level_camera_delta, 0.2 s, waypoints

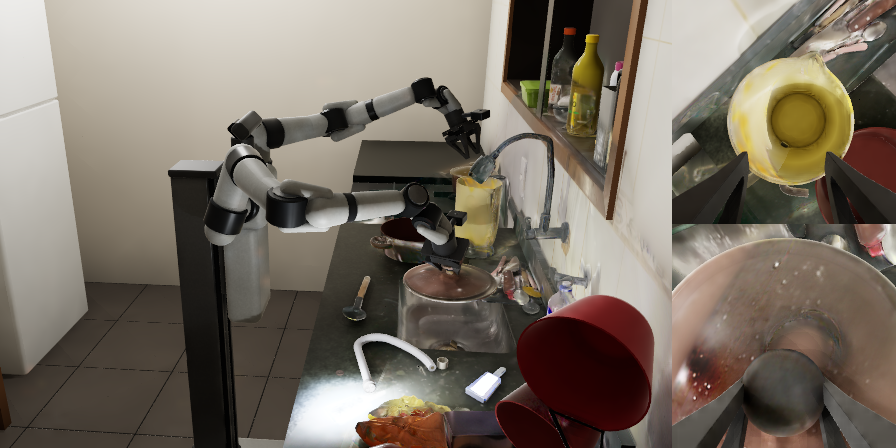R 278 657 1487, 25 84 48, 88 1 -48, 41. L 403 475 1921, 42 87 -28, -73 13 -67, 48. Base. Camera 785, 0 34 94, 100 0 0

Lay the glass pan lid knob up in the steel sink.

R505519475499503501459 L500500500500500500501 B500500500
